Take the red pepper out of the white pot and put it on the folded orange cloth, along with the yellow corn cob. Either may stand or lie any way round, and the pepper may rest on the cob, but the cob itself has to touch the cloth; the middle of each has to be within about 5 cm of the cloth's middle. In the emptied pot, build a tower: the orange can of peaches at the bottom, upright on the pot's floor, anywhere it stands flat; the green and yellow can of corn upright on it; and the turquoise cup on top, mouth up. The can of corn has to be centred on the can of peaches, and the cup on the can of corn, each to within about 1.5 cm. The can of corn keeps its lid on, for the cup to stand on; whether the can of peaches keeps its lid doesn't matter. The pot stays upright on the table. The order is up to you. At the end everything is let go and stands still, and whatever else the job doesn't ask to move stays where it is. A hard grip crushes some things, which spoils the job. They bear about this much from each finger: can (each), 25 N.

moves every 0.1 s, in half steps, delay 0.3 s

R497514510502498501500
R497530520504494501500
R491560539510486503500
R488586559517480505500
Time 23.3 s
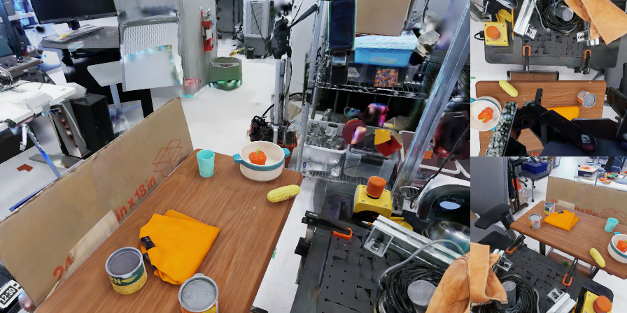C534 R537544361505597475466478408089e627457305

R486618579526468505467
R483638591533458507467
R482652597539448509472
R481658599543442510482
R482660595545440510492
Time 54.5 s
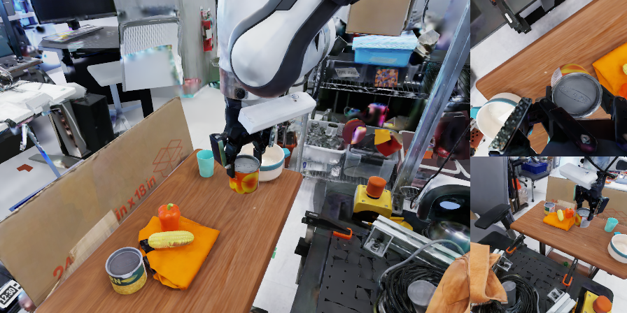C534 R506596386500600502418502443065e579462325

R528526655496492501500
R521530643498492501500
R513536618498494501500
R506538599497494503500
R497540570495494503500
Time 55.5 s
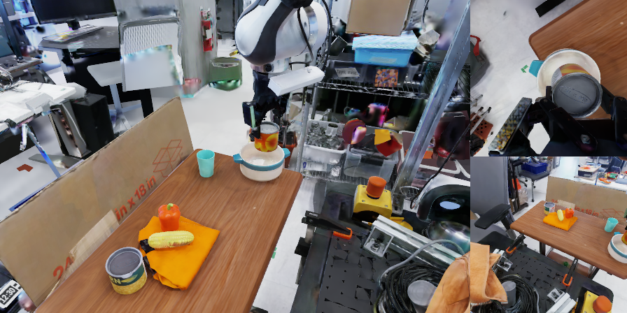C534 R519602427502600502420503440065e570471341

R483506508496496505500
R486508506496496505500
R488508507496498505500
R494508507
R497506503
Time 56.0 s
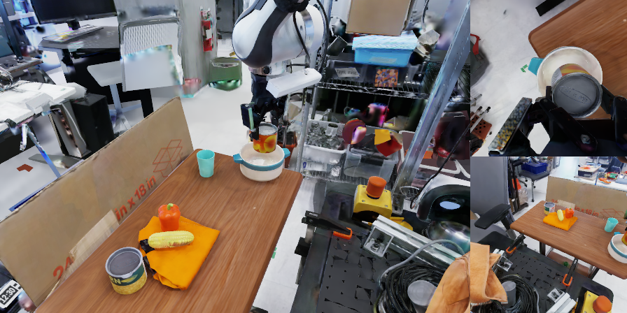C534 R518603428501600501420502439065e568473342

hold
hold
hold
hold
hold
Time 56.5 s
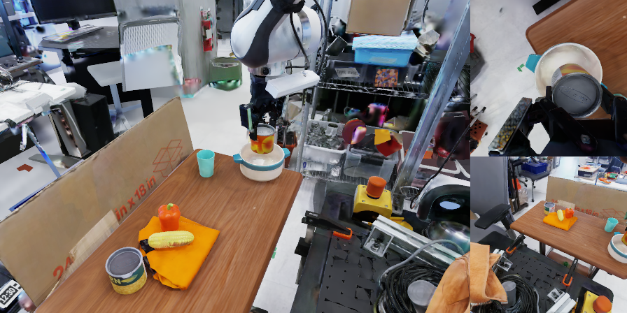C534 R517604429500600500421500439065e567474344

R502498499
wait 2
R502498499
hold
R502516499
R502534499
R502562499
R502588501
R500592506
R500586508
R497568510
R494550513
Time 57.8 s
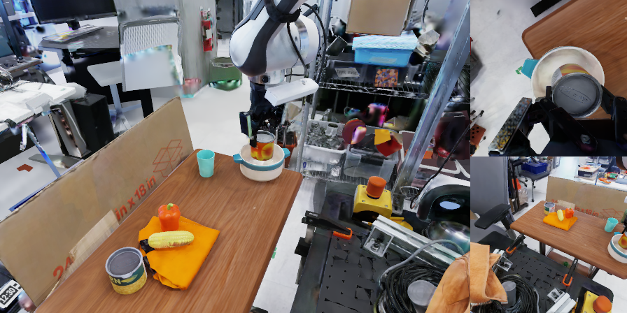C534 R517613428500600498420499440065e565477345

R492530514
R492516514
R492508514
R492506514
R492506512
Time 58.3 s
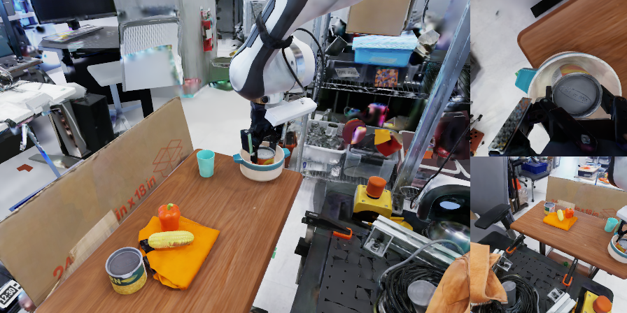C534 R518621427501600498420499440065e562481348

R493508511
R495508509
R496508505
R499506504
hold
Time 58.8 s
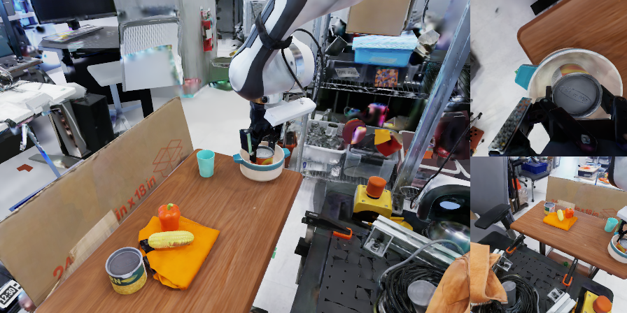C534 R517621428500600499420499439065e562482349

hold
hold
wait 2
R501498498500500500512
R501498498500500500512
R501498498500500500509
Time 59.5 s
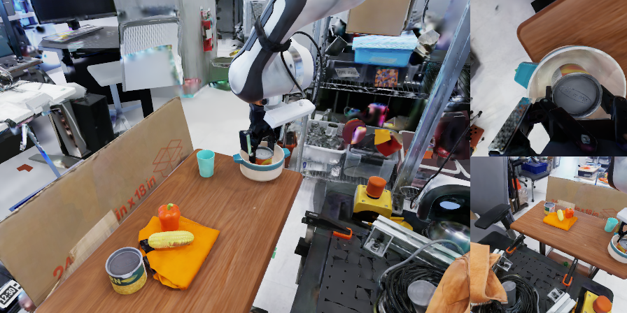C534 R517622429500600500421500439065e561483349

hold
R501480498
R501462498
R496440493
R495422482
R476420452
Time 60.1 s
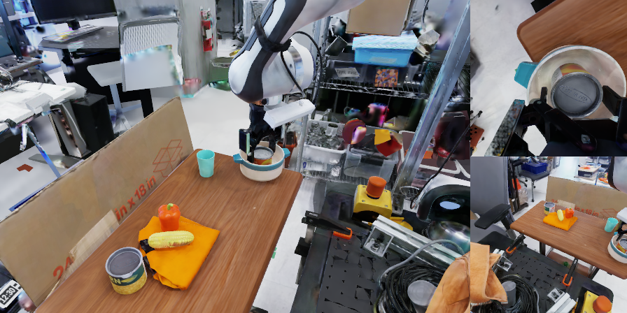C534 R517622429500600500421500439077e562482349

R461424423
R440438386498506493500
R427452359498508491500
R418466345498510491509
R417476342500510492509
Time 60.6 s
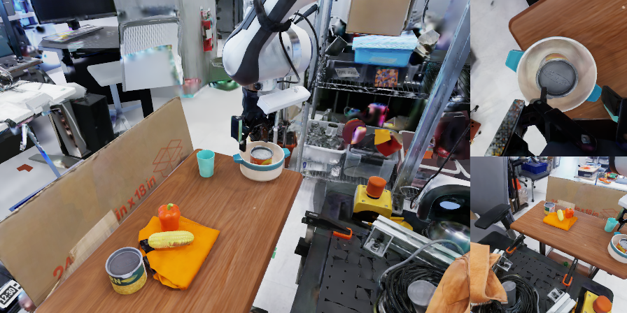C534 R508610424496600500421497438077e563477343

R420482345500512492506
R421486350500514494500
R420488353500514494500
R419490357502514494500
R417490359502514492500
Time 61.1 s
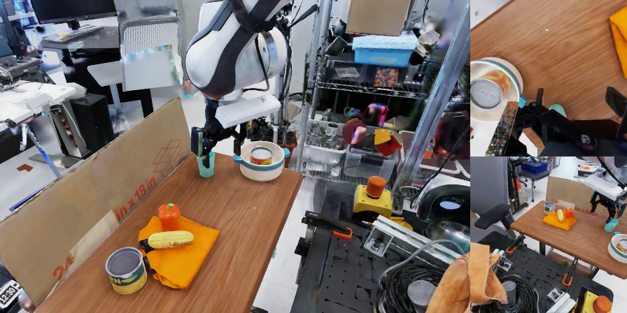C534 R489607399497600500419498441086e561474333

R412490362502514492500
R408494367502512492500
R405502372504512493500
R410512384505512491500
R413518393505510491500
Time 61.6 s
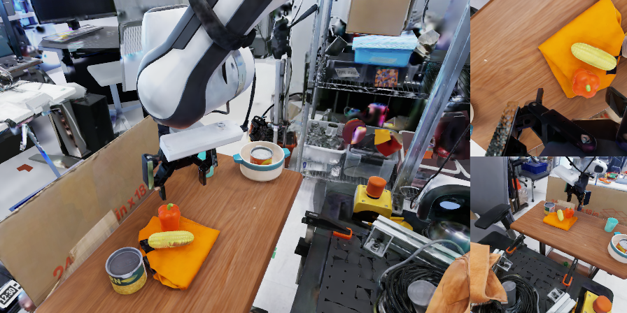C534 R469606370497600498416496446086e557474323

R424524413505508491500
R435526428507508491500
R453534454507508491500
R469540471507506491500
R484542489506504493500
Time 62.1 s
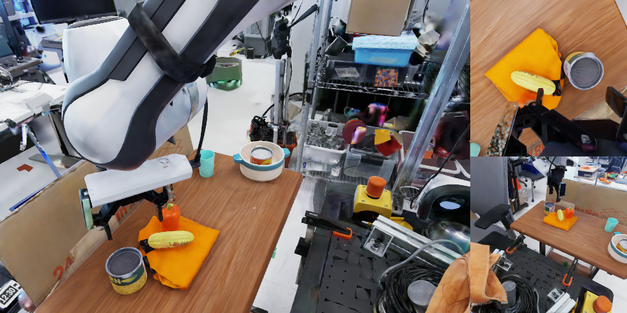C534 R452606346497600498414496449086e550478316

R496542501506504493500
R500528506506504493500
R498516506505504495500
R498508506505504497500
R498502506505504497500
